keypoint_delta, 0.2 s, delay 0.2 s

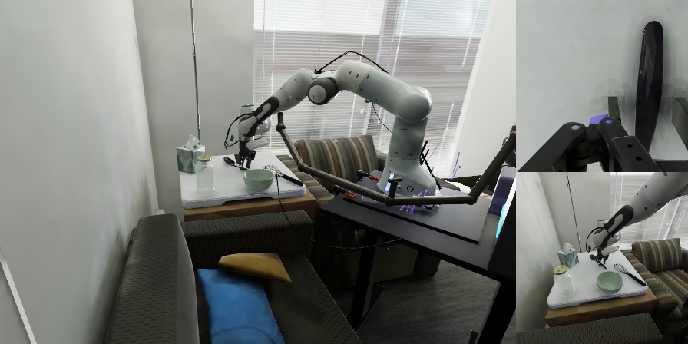R -66 564 1505, -5 100 7, -73 1 -69, 44. Camera 584, 0 36 93, 100 -1 0

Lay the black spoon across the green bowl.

R495505504464501474524499532
